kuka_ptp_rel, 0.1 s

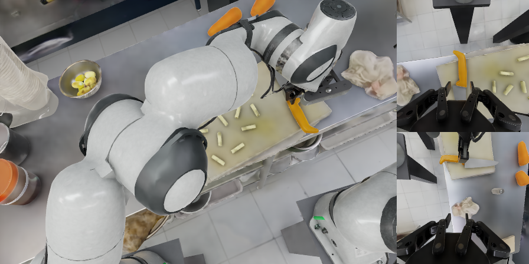R joints 13 -45 -52 -150 -35 125 -104, 329 -562 251, 20 0 -98, 98 0 20, 44. L joints -45 41 -20 -83 16 122 112, 357 -321 117, 0 0 -100, 2 100 0, 57. Camera 1 2 886, 42 2 -91, -27 -95 -14

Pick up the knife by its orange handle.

R: PTP_REL {A1 0.20, A2 0.39, A3 -0.07, A4 0.22, A5 -0.04, A6 -0.01, A7 0.02}
R: GRIP(44.5)
L: PTP_REL {A1 -0.02, A2 0.18, A3 0.04, A4 -0.10, A5 0.08, A6 0.27, A7 -0.06}
L: GRIP(57.7)
